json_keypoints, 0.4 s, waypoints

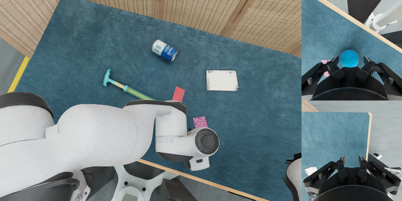R 294 -521 202, -1 0 -100, -100 2 1, 48. L 293 -184 45, -2 1 -100, -46 89 1, 85. Camera 244 -45 905, 23 6 -97, 27 -96 0
{"right": {"points": [295.0, -521.1, 322.3, 328.0, -521.8, 202.0, 260.1, -520.4, 202.5]}, "left": {"points": [295.6, -184.3, 165.1, 269.1, -137.0, 45.9, 316.9, -230.3, 44.4]}}

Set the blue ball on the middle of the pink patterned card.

{"right": {"points": [295.0, -521.1, 322.4, 328.1, -521.8, 202.1, 260.0, -520.4, 202.7]}, "left": {"points": [296.0, -185.2, 152.1, 272.4, -138.0, 32.3, 321.1, -230.6, 31.9]}}
